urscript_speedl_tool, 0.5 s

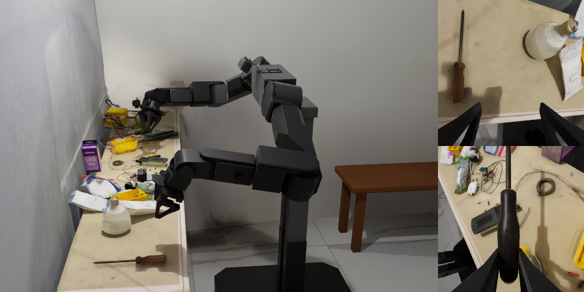R -305 673 2035, -10 72 -69, -79 36 49, 22. L -173 652 1283, -48 85 19, -14 -29 95, 70. Base. Camera 787, 0 34 94, 100 0 0

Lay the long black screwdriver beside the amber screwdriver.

speedl(in_tool([0.115, -0.167, 0.104, 0.42, 0.51, 0.83]), a=5) # right
rq_move(255) # right
speedl(in_tool([-0.035, 0.299, 0.024, -0.86, -0.03, -0.47]), a=5) # left
rq_move(77) # left
set_base([0.000, 0.000, 0.000])
